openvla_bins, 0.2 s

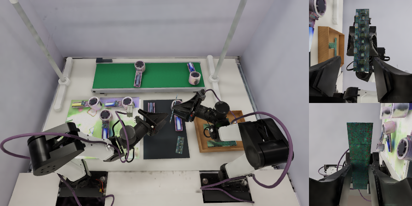R 94 26 785, -90 -37 23, -1 54 84, 27. L 38 65 766, 65 -62 43, 5 -54 -84, 56. Camera 851, 2 -52 -86

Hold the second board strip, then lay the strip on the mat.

128 128 128 128 128 128 0 133 129 127 127 129 128 167
